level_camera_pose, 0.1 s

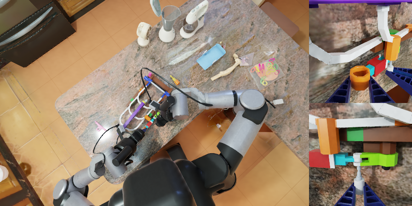R 31 926 50, -33 93 -18, 60 35 72, 12. L -55 916 0, 39 78 49, 49 -63 60, 26. Camera 960, 0 99 17, 100 0 0
R508732263467593482560535572012 L486729250539578549549437560026

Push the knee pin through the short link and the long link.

R508732262467593482559535572000 L486729250540578549549437560000
